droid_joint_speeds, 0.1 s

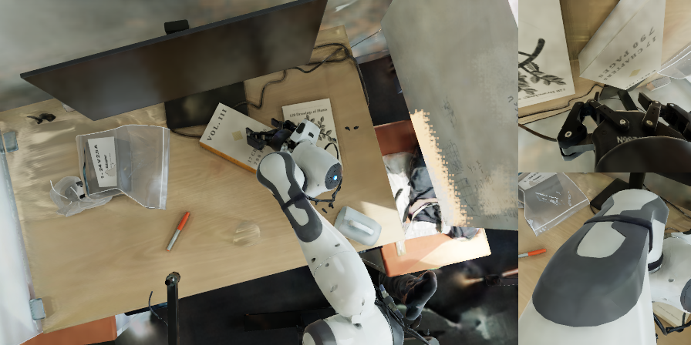R joints -4 74 20 -58 50 163 -59, 872 149 87, 56 49 -67, -29 87 39, 88. Camera 617 168 1408, 9 0 -100, -11 -99 -1

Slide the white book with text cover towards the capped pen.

[0.03, 0.07, -0.02, 0.10, -0.02, -0.02, 0.03, 0.00]
